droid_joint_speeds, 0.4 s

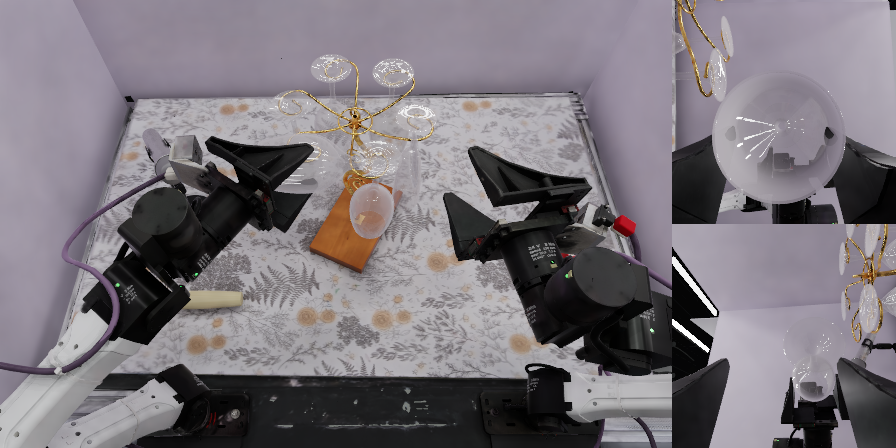R joints 79 44 61 -12 67 92, 179 -119 454, 98 20 5, 3 13 -99, 89. L joints -40 47 58 -10 -4 -90, 222 82 427, 80 -60 3, -3 1 100, 75. Camera -169 26 934, 52 2 -86, 0 -100 -3

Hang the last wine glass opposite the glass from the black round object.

[0.01, 0.00, -0.03, 0.02, -0.01, -0.02, 0.00, 0.01, 0.00, 0.00, 0.00, 0.02, 0.00, 0.32]
